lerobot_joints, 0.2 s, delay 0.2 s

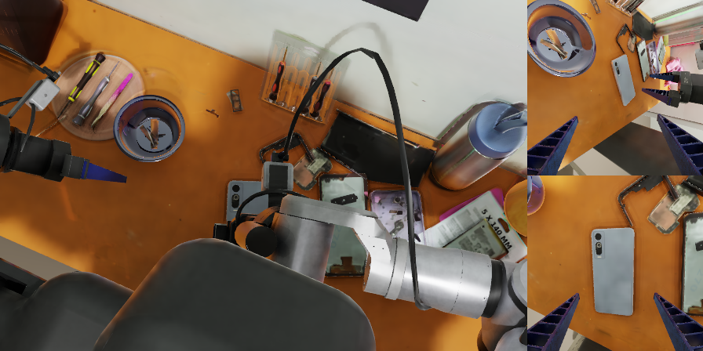R joints -65 -32 80 -119 -46 75 -7, 237 28 83, 17 26 -95, 35 -92 -18, 99. L joints 28 62 11 -109 117 63 103, 216 271 153, 27 -74 -62, 0 -64 76, 102. Camera 119 -25 1105, 19 8 -98, 39 -92 0
{"right_j1.pos": -64.9, "right_j2.pos": -32.3, "right_j3.pos": 80.2, "right_j4.pos": -118.7, "right_j5.pos": -45.8, "right_j6.pos": 75.3, "right_j7.pos": -7.1, "right_grip.pos": 95, "left_j1.pos": 28.3, "left_j2.pos": 62.3, "left_j3.pos": 10.6, "left_j4.pos": -109.4, "left_j5.pos": 116.5, "left_j6.pos": 63.0, "left_j7.pos": 103.0, "left_grip.pos": 99}

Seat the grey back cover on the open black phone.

{"right_j1.pos": -64.2, "right_j2.pos": -34.0, "right_j3.pos": 79.9, "right_j4.pos": -120.8, "right_j5.pos": -45.2, "right_j6.pos": 74.7, "right_j7.pos": -6.8, "right_grip.pos": 97, "left_j1.pos": 28.3, "left_j2.pos": 62.3, "left_j3.pos": 10.6, "left_j4.pos": -109.4, "left_j5.pos": 116.5, "left_j6.pos": 63.0, "left_j7.pos": 103.0, "left_grip.pos": 100}
